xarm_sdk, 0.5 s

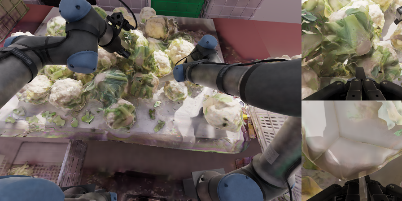R 606 -259 54, 9 22 -97, 36 90 24, 9. L 585 45 283, 34 -36 -87, -74 -68 0, 0. Camera 76 5 760, 48 -9 -87, -10 -99 4
right.set_servo_cartesian([605.7, -259.3, 54.1, 166.1, -0.1, 158.5])
right.set_gripper_position(85)
left.set_servo_cartesian([585.4, 44.7, 283.5, -179.7, -29.8, -47.7])
left.set_gripper_position(2)

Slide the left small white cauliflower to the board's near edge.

right.set_servo_cartesian([616.3, -239.1, 43.6, 166.1, -0.1, 171.6])
right.set_gripper_position(530)
left.set_servo_cartesian([585.5, 44.7, 283.5, -179.7, -29.9, -47.7])
left.set_gripper_position(0)
